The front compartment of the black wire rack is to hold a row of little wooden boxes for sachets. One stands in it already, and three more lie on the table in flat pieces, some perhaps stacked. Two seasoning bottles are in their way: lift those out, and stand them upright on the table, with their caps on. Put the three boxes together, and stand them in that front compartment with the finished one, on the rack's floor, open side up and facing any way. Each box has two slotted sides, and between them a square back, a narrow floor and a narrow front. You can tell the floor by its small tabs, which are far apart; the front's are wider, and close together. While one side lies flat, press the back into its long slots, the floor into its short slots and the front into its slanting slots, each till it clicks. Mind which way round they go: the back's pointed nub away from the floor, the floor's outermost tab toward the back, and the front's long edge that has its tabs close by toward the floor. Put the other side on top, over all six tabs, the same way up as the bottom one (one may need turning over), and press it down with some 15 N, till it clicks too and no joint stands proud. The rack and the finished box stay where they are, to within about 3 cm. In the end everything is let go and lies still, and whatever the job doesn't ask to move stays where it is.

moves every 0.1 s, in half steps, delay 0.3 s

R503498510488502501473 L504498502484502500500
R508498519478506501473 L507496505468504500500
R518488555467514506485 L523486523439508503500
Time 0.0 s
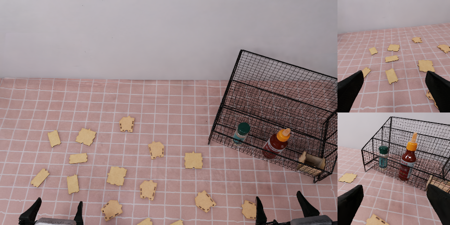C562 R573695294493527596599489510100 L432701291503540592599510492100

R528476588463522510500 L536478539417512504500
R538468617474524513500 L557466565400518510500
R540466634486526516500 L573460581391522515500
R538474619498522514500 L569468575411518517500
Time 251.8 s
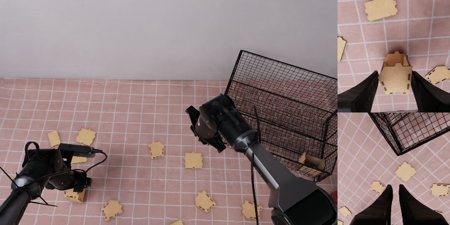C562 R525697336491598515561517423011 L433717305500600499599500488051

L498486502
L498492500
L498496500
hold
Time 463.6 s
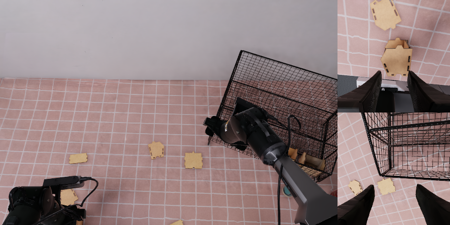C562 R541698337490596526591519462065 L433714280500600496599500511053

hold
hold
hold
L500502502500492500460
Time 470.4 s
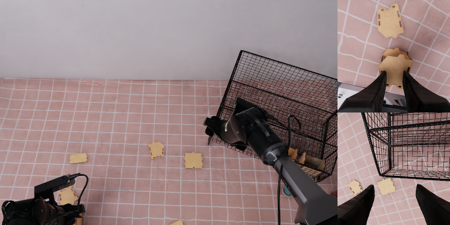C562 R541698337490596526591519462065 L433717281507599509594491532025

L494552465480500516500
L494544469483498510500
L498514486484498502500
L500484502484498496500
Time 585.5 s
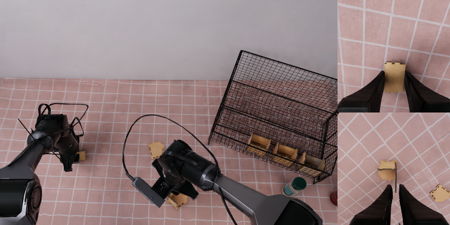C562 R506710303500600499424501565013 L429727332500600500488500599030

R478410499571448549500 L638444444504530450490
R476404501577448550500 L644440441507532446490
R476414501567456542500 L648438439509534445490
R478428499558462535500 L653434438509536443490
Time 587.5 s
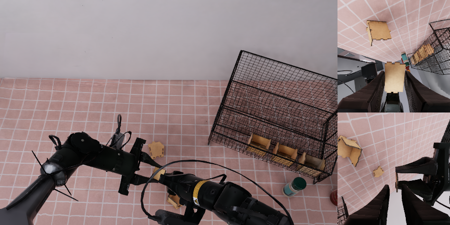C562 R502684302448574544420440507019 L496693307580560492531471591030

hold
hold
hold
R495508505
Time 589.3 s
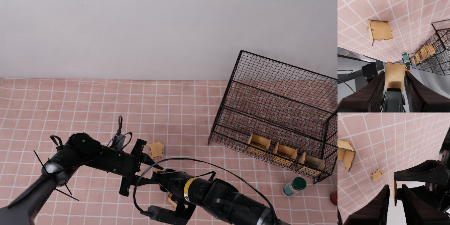C562 R497691305448574544420440507019 L496694307580560491531472591030

hold
hold
hold
hold
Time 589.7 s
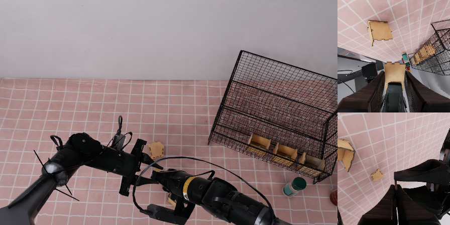C562 R497691306449574544420440508002 L496694307580560492531472591030

hold
hold
hold
L500500498500500500520
L500500498500500500520
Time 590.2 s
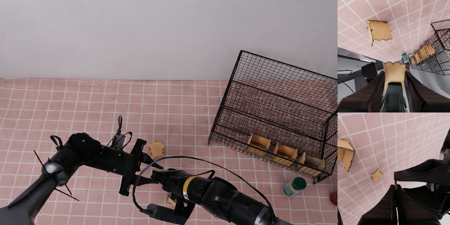C562 R497691306449574544420440508002 L496694307580560492531472591030

L500500498500500500513
R499502494
R499502494
R499502494
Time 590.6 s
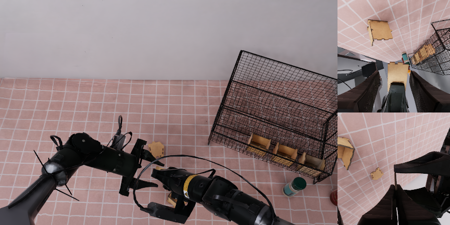C562 R498691307449574544420440508002 L496694307580560491531472591048

R499502494
R498502496
R500502496
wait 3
R513512490486512496499 L483490504
R528524483471524492499 L469478504
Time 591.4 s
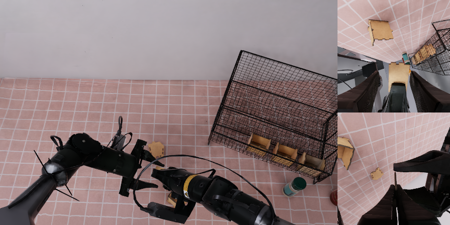C562 R498691307449574544421440508002 L496694306580560491531472591048

R554542466446548481499 L461490519508512515500
R572552456427566473499 L459506537515524528500
R581556449421578466499 L476552568526546550522
R579558445422580460499 L489594587532560564522
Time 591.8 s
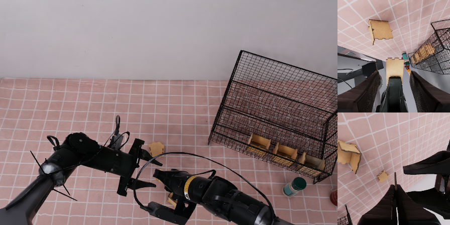C562 R500693305454579541420444520002 L494692307580560491531472591048

R568556456434572460499 L501616595538568571511
R555556464442564463499 L503618595542568572500
R520566482465540476499 L502616601544566572500
R494576497481522488499 L503616607547566574500
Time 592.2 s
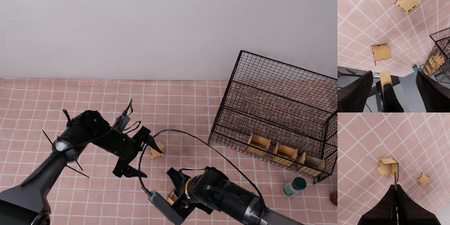C562 R514703296488598514433482572002 L492703320554583483565472571070

R481566506492508497499 L502598597543556564500
R477556507 L500576581536544553500
R485534504 L498542552522524531500
R492518501 L494516534514512516500
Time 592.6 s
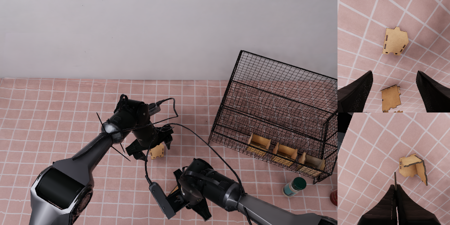C562 R516714294501600500446501584002 L494722334513599492593491535070

R496508500 L493502521507504505500
R498504498 L496498516
R498504498 L496498514
R498506498 L494500513
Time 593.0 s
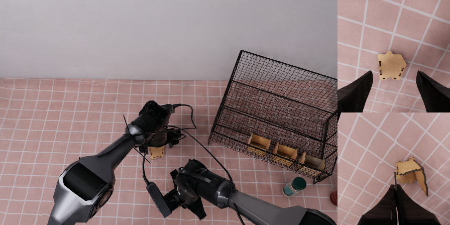C562 R514717295501600500446500584002 L495727339501600498597500524070

R498504498 L495500511
L495502507
L498500504
hold
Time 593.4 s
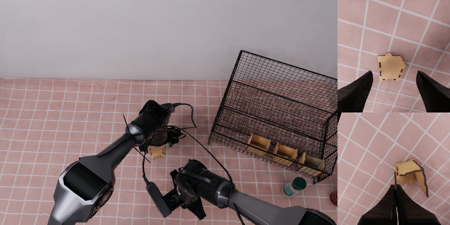C562 R514718295500600500447500584002 L494727340500600499597500524070

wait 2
R498500502 L498502504
R494498503 L495504505
R491502505500502500499 L493512505
R487504506 L493520505502498500500
R487510506 L498528504502498500494
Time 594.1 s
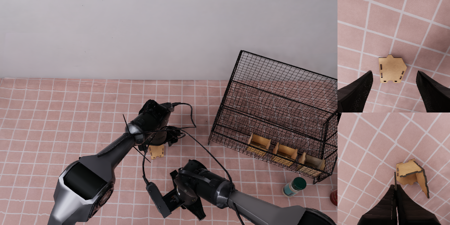C562 R514718295500600499447501585002 L493727340500600500597500524070

R487514506 L498534498500500500494
R489514507 L498530496
R492512503 L498522496
R494508501 L498514496
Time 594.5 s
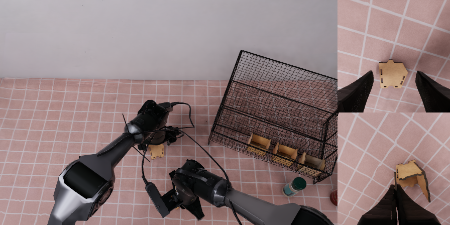C562 R514720295501600498447502585002 L493729342500600501597499524066

R496506500 L499510494
R498504500 L499508494
L499506494
L499506494
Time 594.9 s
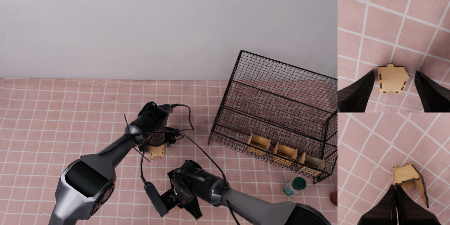C562 R512722296500600499447501585002 L493732342500600501597499524065

L499506494
L500504496
hold
hold
hold
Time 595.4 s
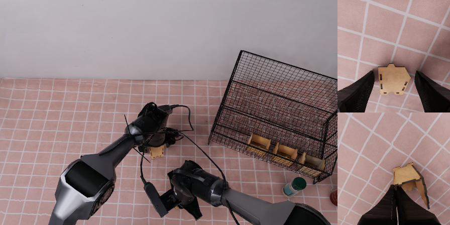C562 R512722296500600499447501585002 L493733341500600501597500524065

R500506500 L500502498500500500477
R498510500 L500502498500500500477
R507536493497500496499 L502502498500500500488
R514560486493500491499 L502502498500500500491
R523582479490500485499 L502502498500500500491
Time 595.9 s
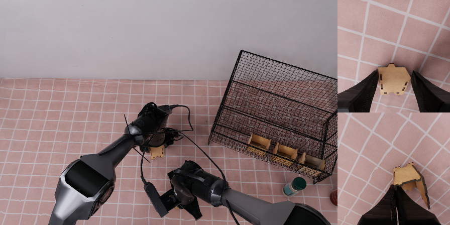C562 R512722296500600499447501585002 L493733341500600501597500524051

R529602473486500480499 L500502498500500500491
R527598473488500482499 L498488498
R527600473488498480499 L498476498
R530602471488498480499 L496468498498500502490
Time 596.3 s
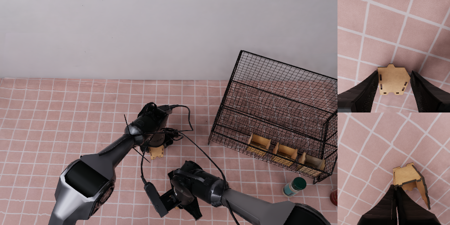C562 R512723296500600499448501585002 L493733341500600501597500524051

R530604469489498478499 L498460498
R532604470487500478499 L500462500
R534606468487500478499 L502466502
R536606468484500480499 L502472504
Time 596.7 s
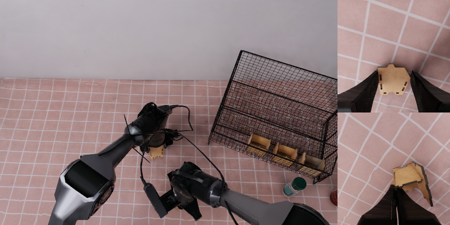C562 R512723296501600500447501585002 L492732341499600500597501524051

R538608468482500482499 L502474504
R540608467480500483499 L503474504
R544610467480500483499 L503474504
R540600469480500485499 L502478504
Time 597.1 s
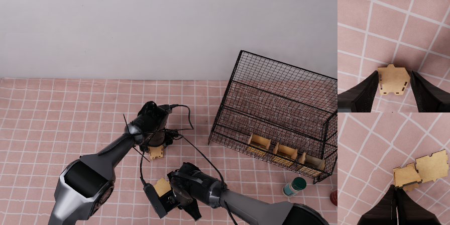C562 R512723296502600501447500585002 L492731341499600499597501524051

R538592470482500486499 L502488502
R518544484491500493499 L500496500
R500494498502500500499
R498486500502500500499
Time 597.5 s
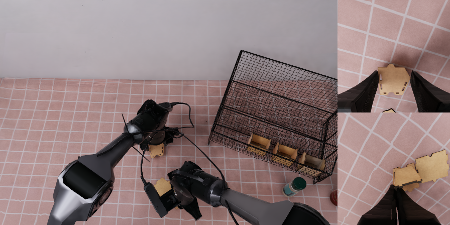C562 R512723296500600499447501585002 L493728341500600500597500524051

R500484502500500500499
R502488500
R504490500
R502490502
R502490502
R502490502
R502490500
R502492500
R500492500
R500494500
R500494502
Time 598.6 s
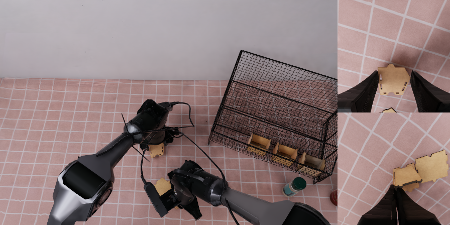C562 R512723296500600498447502585002 L493728341500600500597500524051

hold
hold
hold
hold
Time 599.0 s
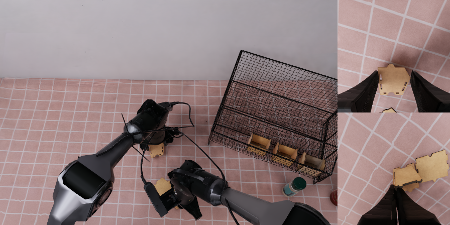C562 R512722296500600498447502585002 L493728341500600500597500524051

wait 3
R504500497 L500508500
R509500493 L502516502
R518500486 L502526502
R527504479 L502534500500500498490
R527510479 L502536500
R520514484 L502534500
R511516493 L502524500
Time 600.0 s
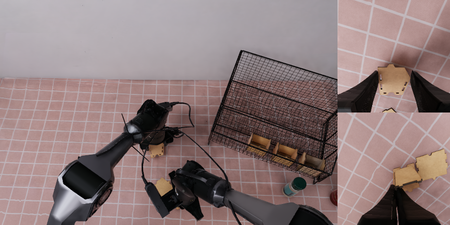C562 R514721295500600499447501585002 L493728341500600501597500524051

R504516498 L502518500
R502512500 L502516500
R502510500 L502516500
R502508500 L502516500
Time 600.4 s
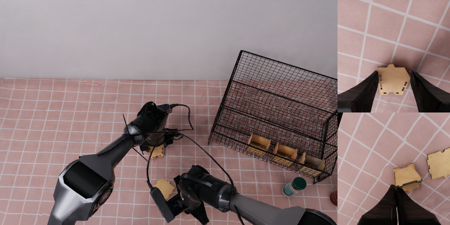C562 R517722292501600498447502585002 L492731341500600501597499524051

R502508500 L502512500
R502508500 L502508498
R502506500
R502504500
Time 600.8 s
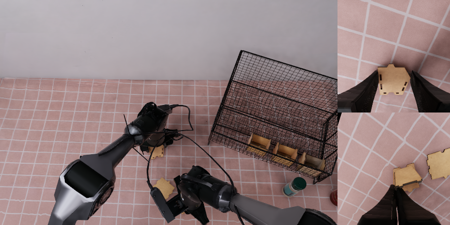C562 R517723292501600498447502585002 L493733341500600501597500524051

hold
hold
hold
R500502500500500500514
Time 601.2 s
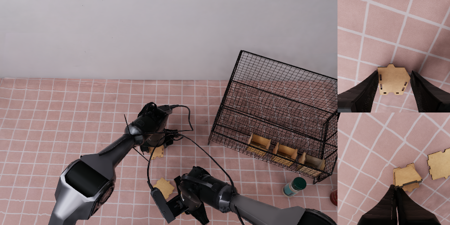C562 R517723292500600498448502585002 L493733341500600501597500524051

R500502500500500500510
R500502500500500500506
hold
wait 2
L498500500
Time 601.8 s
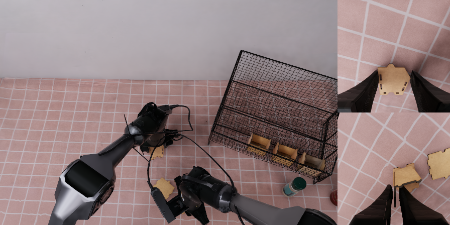C562 R517723292500600499448501585012 L493733341500600501597499524051

L498498502
R500492498 L498496500500500502516
R500484498 L498496500500500502516
R500460498 L496496500500500502511
R500436500 L494494501
R509412509503506504500 L494482499
R518402518507510509500 L494470497
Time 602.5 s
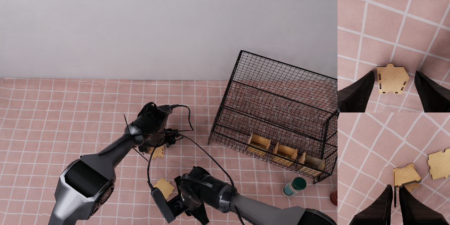C562 R517722292500600498448502585012 L493733341501600501597499524065

R536392537516520516500 L498460482498490502500
R548388550523528523500 L502450466498480502500
R557384561529532526500 L509458423496456502512
R559384564531534526500 L518474383496436502512
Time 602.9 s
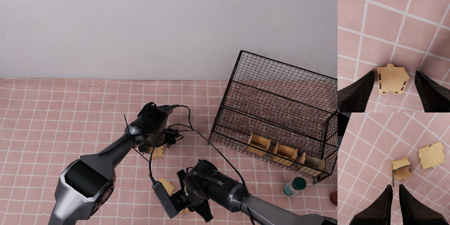C562 R519709295496600502451496587012 L493732341501600501597499525065

R552400553526528521500 L523486364498428502506
R543414544522524517500 L528490368502426500500
R527444525513514510500 L523490396506438499500
R513468512507508505500 L516488419506448497500
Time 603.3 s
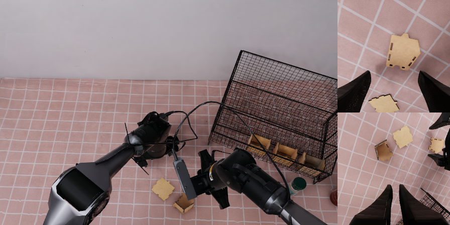C562 R528692305484597519469476592012 L495729324499600497585503552076

R504482500 L509486457506470499500
R502486498 L502484486506484499500
R502486498 L500484504506494501500
R502488498 L497484508
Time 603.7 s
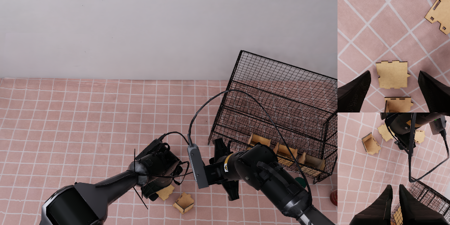C562 R531687308482595525475471592012 L498730307500600497566502575076

R500490500 L497484510
R500492500 L495484509
R500496500 L497486510
L499490508
